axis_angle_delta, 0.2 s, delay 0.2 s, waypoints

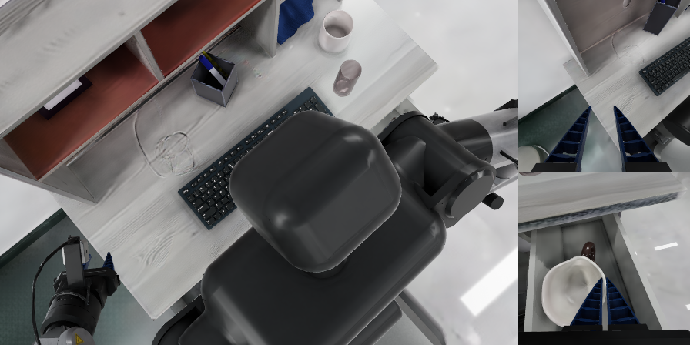R 12 -492 -56, 62 -15 -77, -24 -97 0, 5. L 284 320 199, 51 -36 -79, -57 -82 0, 38. Camera 48 69 1246, 14 -12 -98, -66 -75 0

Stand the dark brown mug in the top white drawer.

right position: 2.8 0.2 -4.0; rotation: 0.68 0.05 0.73 1.2; gripper: 0.0
left position: 0.0 0.1 0.0; rotation: -0.12 0.10 -0.99 0.7; gripper: 3.8
